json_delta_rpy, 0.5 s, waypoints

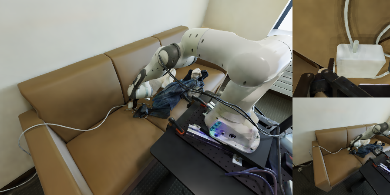R 652 9 9, 23 19 -95, -72 69 -4, 89. Camera 3 495 876, 51 -51 -69, -71 -70 0

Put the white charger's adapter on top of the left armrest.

{"arm": {"position": {"x": 4.2, "y": -2.1, "z": -5.4}, "rotation": {"roll": -0.3, "pitch": 0.7, "yaw": -0.1}, "grip": 0.38}}
